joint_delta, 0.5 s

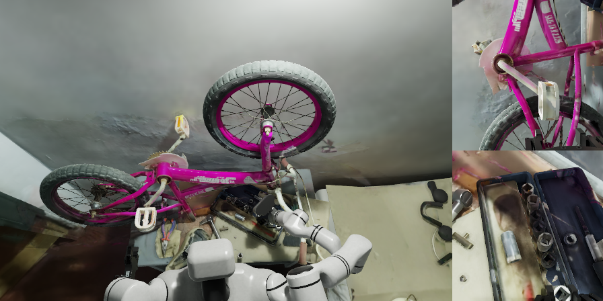R joints 18 83 -136 -94 -132 -43 182, 315 -191 47, 29 28 -91, 70 -71 0, 23. L joints 79 -73 133 118 157 -52 -84, 159 295 313, 97 2 -26, -26 -1 -97, 50. Camera -19 -33 1398, 45 -1 -89, -5 -100 -1

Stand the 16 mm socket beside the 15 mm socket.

R475460517351459423572477 L500500500500500500500499
